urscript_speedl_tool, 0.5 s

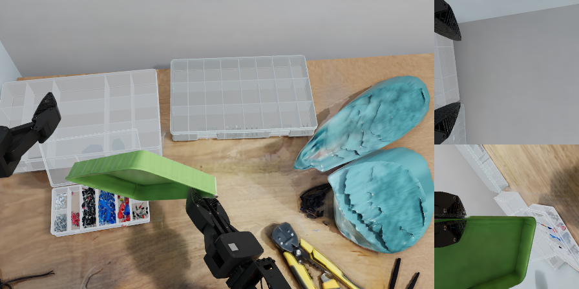R -42 726 323, -50 15 85, -71 -63 -31, 2. L -307 550 422, 7 28 96, 100 -2 -7, 92. Camera 874, 0 86 51, 100 0 0

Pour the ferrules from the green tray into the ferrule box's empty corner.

speedl(in_tool([0.014, 0.016, -0.019, -0.05, -0.14, -0.13]), a=5) # right
rq_move(255) # right
speedl(in_tool([0.000, 0.000, 0.000, 0.00, 0.00, 0.00]), a=5) # left
rq_move(0) # left
